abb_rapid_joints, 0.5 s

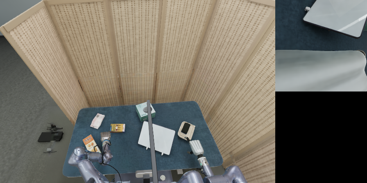R joints 6 -74 0 -87 -90 86 -11, 321 -358 158, 34 55 -76, 87 12 48, 100, tips -31 73 135, -39 161 137, -45 75 100, -54 73 77, -71 74 70. L joints -50 -81 -11 -102 10 74 54, 420 311 82, 6 -14 -99, 97 23 3, 91, tips -1 77 135, 10 156 148, 22 79 88, 35 79 70, 53 83 64. Camera -86 28 1276, 68 1 -74, -2 -100 -3
T_ROB_R: MoveAbsJ [6.1,-73.9,0.1,-87.4,-89.9,85.9,-10.7], vmax, fine, tool0;
T_ROB_R: g_MoveTo 100.0;
T_ROB_R: Set_thumb [-31.0,72.8,135.4];
T_ROB_R: Set_index [-38.7,160.7,136.9];
T_ROB_R: Set_middle [-44.8,75.3,99.5];
T_ROB_R: Set_ring [-53.8,73.2,77.4];
T_ROB_R: Set_little [-71.2,74.1,70.0];
T_ROB_L: MoveAbsJ [-49.7,-80.8,-11.3,-101.9,9.9,74.3,54.1], vmax, fine, tool0;
T_ROB_L: g_MoveTo 90.8;
T_ROB_L: Set_thumb [-0.7,77.3,135.2];
T_ROB_L: Set_index [9.6,155.6,147.8];
T_ROB_L: Set_middle [22.5,78.5,88.2];
T_ROB_L: Set_ring [34.9,78.5,70.1];
T_ROB_L: Set_little [53.0,83.2,64.3];

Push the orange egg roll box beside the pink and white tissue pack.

T_ROB_L: MoveAbsJ [-42.3,-82.5,-8.8,-115.0,14.8,91.1,51.6], vmax, fine, tool0;
T_ROB_L: g_MoveTo 97.9;
T_ROB_L: Set_thumb [-0.7,77.8,134.9];
T_ROB_L: Set_index [9.8,155.1,147.9];
